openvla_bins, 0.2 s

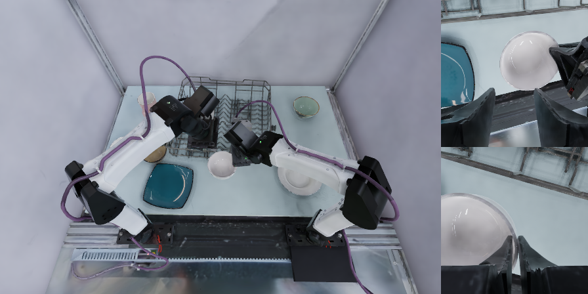R 58 53 800, -21 3 98, 97 -8 21, 5. L -41 0 714, 25 15 96, 96 5 -26, 42. Camera 855, -2 -51 -86

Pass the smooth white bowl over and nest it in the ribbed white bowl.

131 124 121 128 127 128 0 129 130 129 127 128 128 127
